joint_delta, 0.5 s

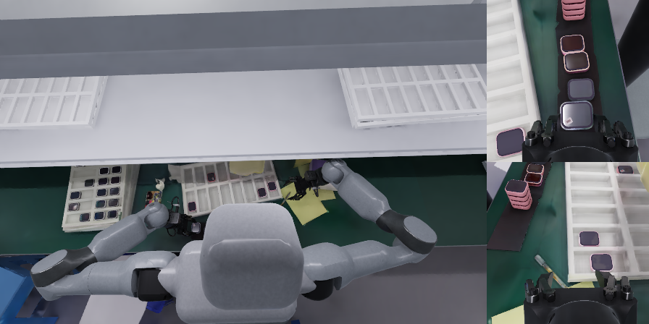R joints -21 16 -36 99 18 -2 -61, 362 -229 103, -5 52 -85, 98 18 5, 69. L joints 60 -12 14 -121 -3 20 45, 209 220 58, -3 -40 -91, -100 7 0, 50. Camera 6 -33 1343, 39 1 -92, -2 -100 -2

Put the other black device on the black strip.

R500500500500500500500501 L510505506496505495487488
